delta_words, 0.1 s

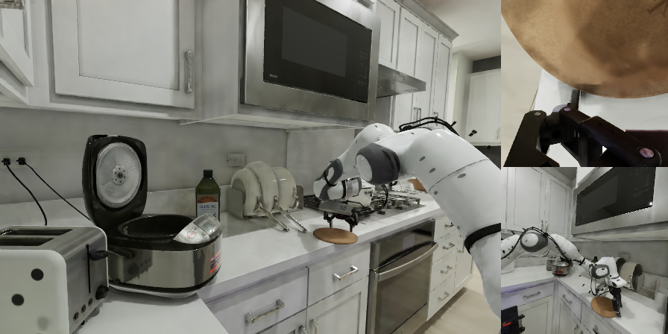R 432 381 1123, 18 96 23, -80 1 60, 86. Camera 385, 0 8 100, 100 -2 0

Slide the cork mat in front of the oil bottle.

R left 16 near 26 tipnear 3 cw 2 tipleft 2 open 1
